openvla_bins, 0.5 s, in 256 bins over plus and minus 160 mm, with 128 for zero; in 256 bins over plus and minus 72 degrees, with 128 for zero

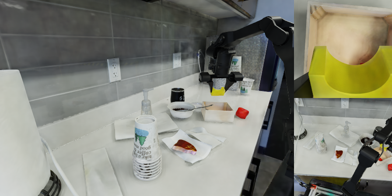R 357 -39 775, 6 86 50, 99 -1 -12, 60. Camera 367, -4 -95 -31

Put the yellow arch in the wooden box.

133 133 141 129 133 129 170
